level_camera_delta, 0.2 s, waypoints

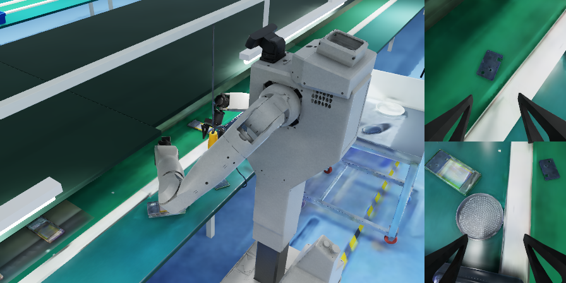R -4 1232 1821, -28 82 -50, -86 2 51, 89. L -227 1256 1659, -4 80 60, 100 0 7, 72. Camera 1316, 0 56 83, 100 0 0

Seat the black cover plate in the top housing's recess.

R497495502500501501501 L484504554497535502496
